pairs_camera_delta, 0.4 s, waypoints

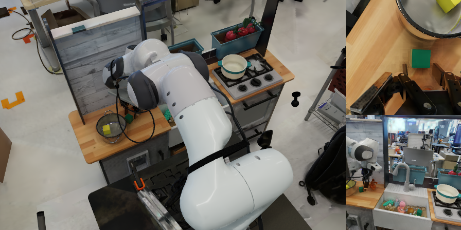R -191 -1 1413, -13 77 62, -89 -37 27, 45. Camera 1140, 0 -61 -79

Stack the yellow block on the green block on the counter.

position x=-2 y=-35 z=-59 rotation rx=+1.1 ry=+5.9 rz=+4.6 grip=-1
